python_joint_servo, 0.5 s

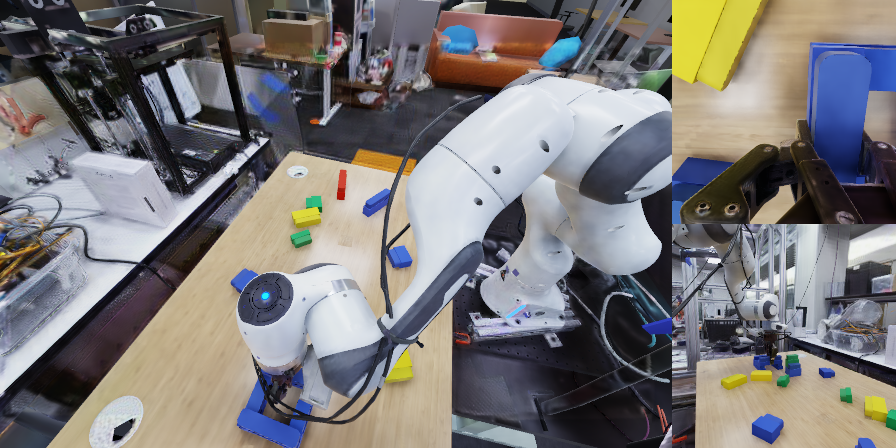R joints 27 31 4 -104 -4 136 41, 553 335 52, -1 -1 -100, 13 99 -1, 32. Camera 452 489 696, 10 -69 -72, -98 -18 4
arm.servo_j([0.479, 0.544, 0.073, -1.822, -0.077, 2.366, 0.721])
arm.gripper.move(0.032)

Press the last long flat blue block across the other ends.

arm.servo_j([0.484, 0.597, 0.069, -1.805, -0.080, 2.406, 0.722])
arm.gripper.move(0.000)
